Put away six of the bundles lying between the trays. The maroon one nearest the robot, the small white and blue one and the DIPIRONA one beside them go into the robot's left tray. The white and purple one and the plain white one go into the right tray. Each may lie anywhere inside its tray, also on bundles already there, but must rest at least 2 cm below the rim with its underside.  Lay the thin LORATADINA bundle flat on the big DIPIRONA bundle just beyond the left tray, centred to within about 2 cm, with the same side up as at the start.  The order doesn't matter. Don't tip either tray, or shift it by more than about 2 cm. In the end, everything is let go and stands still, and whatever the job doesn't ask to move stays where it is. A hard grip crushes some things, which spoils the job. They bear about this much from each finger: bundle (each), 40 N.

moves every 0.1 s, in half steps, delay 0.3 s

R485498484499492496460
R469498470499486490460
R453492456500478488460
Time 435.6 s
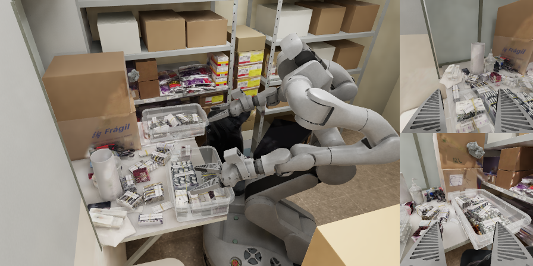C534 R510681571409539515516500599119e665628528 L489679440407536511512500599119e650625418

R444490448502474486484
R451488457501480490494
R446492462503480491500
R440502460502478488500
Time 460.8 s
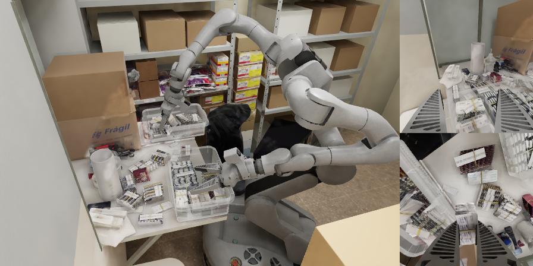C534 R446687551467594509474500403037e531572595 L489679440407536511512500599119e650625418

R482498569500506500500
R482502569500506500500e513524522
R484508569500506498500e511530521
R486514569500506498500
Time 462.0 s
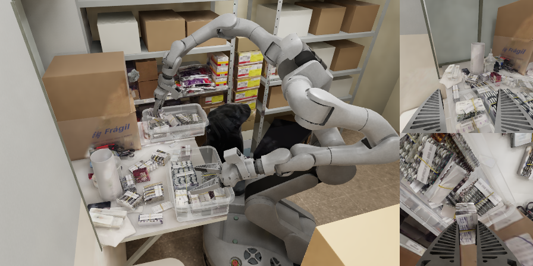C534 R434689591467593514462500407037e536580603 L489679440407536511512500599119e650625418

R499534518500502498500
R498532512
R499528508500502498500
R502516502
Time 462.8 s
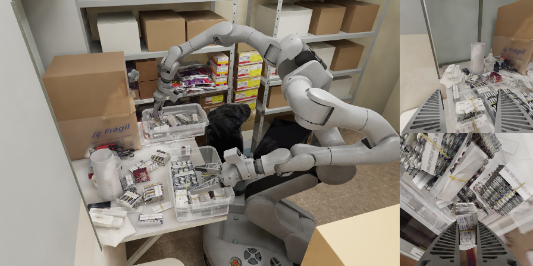C534 R432699603469594516459501409037e534589602 L489679440407536511512500599119e650625418

R498510498
R498510500
R498510500
R500508500
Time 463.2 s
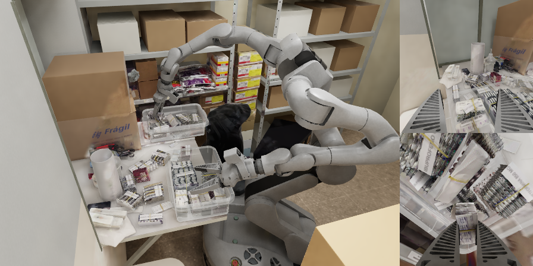C534 R432701603469594515458501409037e533590602 L489679440407536511512500599119e650625418

R500504498
hold
hold
hold
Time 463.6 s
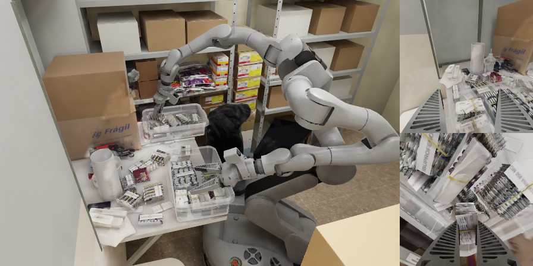C534 R432703603469594515458501409037e533591601 L489679440407536511512500599119e650625418

hold
hold
R498500498500500500519
R498500498500500500519
R500500498500500500512
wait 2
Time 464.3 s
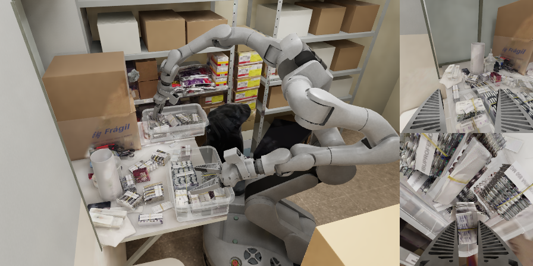C534 R432703603469594515459501409048e533591601 L489679440407536511512500599119e650625418

hold
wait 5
R500476502 L498494525500510498460
R500452502498500502500 L497486549499520496460
R500446498 L496482567497526494474
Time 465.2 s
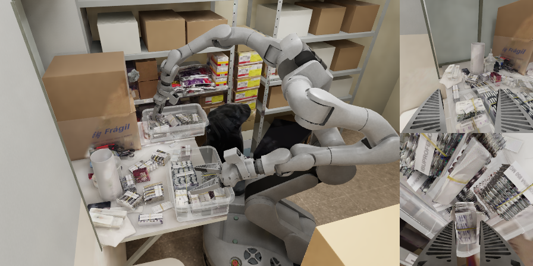C534 R432703603469594515459501409055e533591601 L489679440407536511512500599119e650625418

R502450498 L495484576497528492500
R501460496 L494486566497524492500
R501460496 L494490566497524492500
R502456498 L493496574495528491500
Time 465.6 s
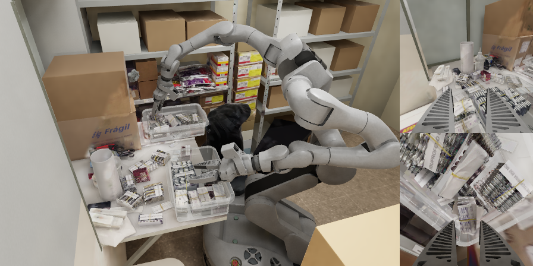C534 R432696604468593515458500409055e534587603 L489677449411540523526501597074e647628413

R502462498 L493496562495524493500
R500480498 L491496562493522493500
R502492498 L494502570490526489500
L493496560493522493500
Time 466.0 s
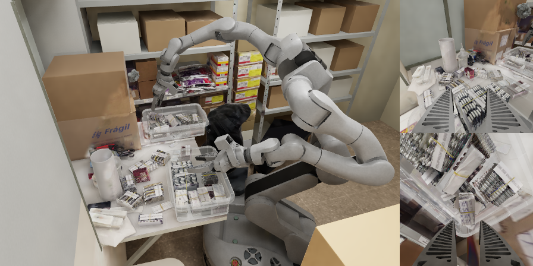C534 R432688604468594515458500409055e535584603 L488677463420548537542501591074e635640405

L488496554489522494500
L497502561488522500500e388552494
R502500498 L493492537493514505500
L498494512
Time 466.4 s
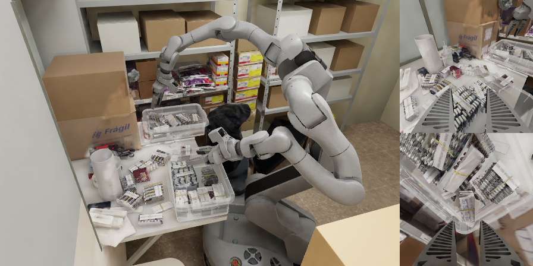C534 R431686604468593515458500409055e535583603 L489679475431556546556502583074e614654398

hold
hold
hold
hold
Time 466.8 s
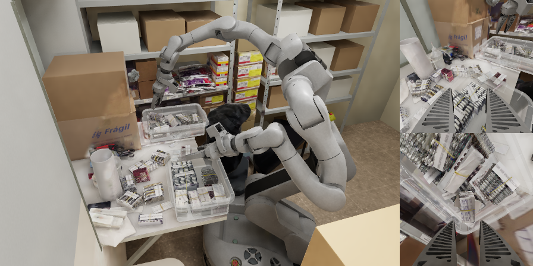C534 R432686604468594515459500409055e535583603 L488679482434557550563505577074e601659397

L496504515500512500500
L495508531500526502500
L492510552500536502500
L489514564500538500500
L484510569500536502500
L485508573500536502500
